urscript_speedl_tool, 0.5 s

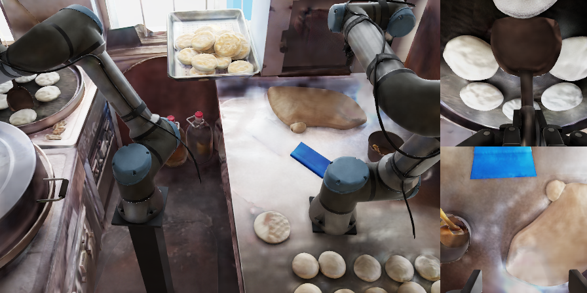R 471 799 1142, -3 100 5, -64 -6 77, 86. L -849 967 1362, -16 84 51, -96 0 -30, 17. Camera 1102, 0 71 70, 100 0 0

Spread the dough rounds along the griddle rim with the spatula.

speedl(in_tool([0.000, 0.000, 0.000, 0.00, 0.00, 0.00]), a=5) # right
rq_move(5) # right
speedl(in_tool([-0.032, -0.014, 0.017, 0.14, -0.01, 0.21]), a=5) # left
rq_move(254) # left
